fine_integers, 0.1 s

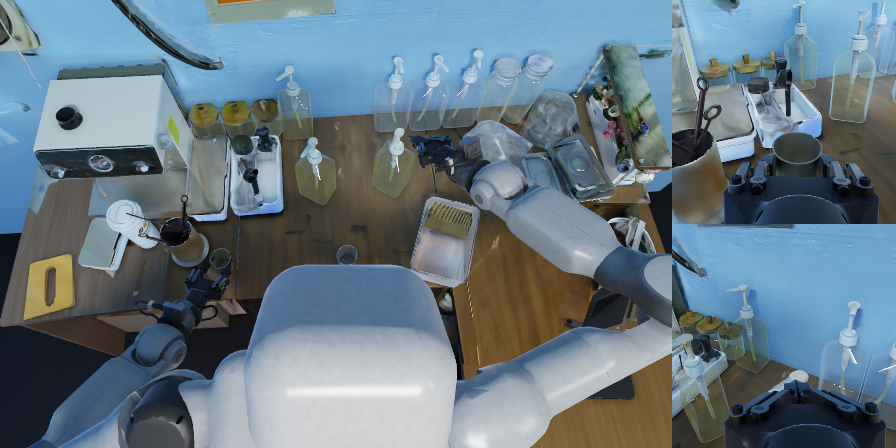R 650 -190 300, 72 49 -50, 56 -83 -1, 0. L 379 284 153, 87 -23 -44, -26 -97 0, 46. Camera -15 -36 1276, 40 2 -91, 1 -100 -2
65004,-18994,30034,-23791,-7271,-13740,0,37922,28380,15343,25329,-3375,15796,4594

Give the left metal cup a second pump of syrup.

65090,-19318,30012,-23840,-7260,-13766,0,35161,33529,14203,25998,-1662,16382,0
